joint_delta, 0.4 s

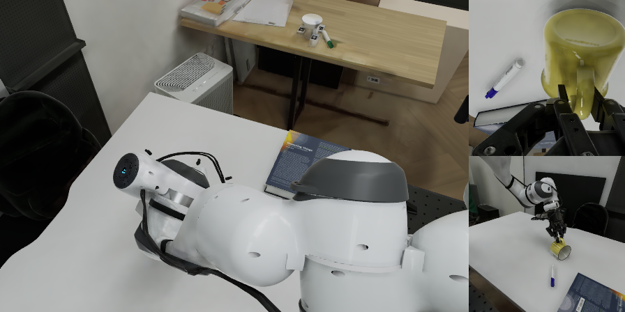R joints 46 64 -50 -101 23 129 105, 585 -85 109, -22 -49 -85, 93 -38 -2, 27. Camera 297 411 962, 26 -60 -76, -92 -40 0

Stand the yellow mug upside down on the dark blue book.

R525645455641408365601499
